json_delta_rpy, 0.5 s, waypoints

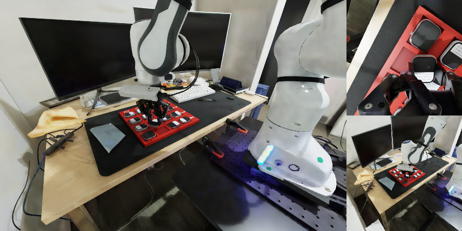R 387 201 53, -3 -2 -100, 91 41 -4, 41. Camera -3 475 368, 61 -60 -52, -70 -72 1

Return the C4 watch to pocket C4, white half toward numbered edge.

{"arm": {"position": {"x": -24.7, "y": -18.4, "z": -5.8}, "rotation": {"roll": 1.0, "pitch": -1.8, "yaw": -17.3}, "grip": 0.31}}
